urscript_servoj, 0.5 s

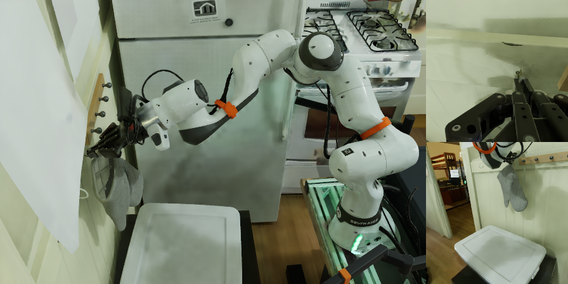R joints 103 -52 -99 -106 -106 165 -122, 770 -50 690, 88 12 -46, 13 -99 -3, 8. Camera 508 821 1460, -6 -76 -65, -100 8 0
servoj([1.8002, -0.9061, -1.7277, -1.8506, -1.8552, 2.8849, -2.1376])
rq_move(233)

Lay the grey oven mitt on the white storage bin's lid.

servoj([1.5811, -0.8081, -1.6066, -2.0393, -1.8348, 2.8735, -2.0647])
rq_move(254)
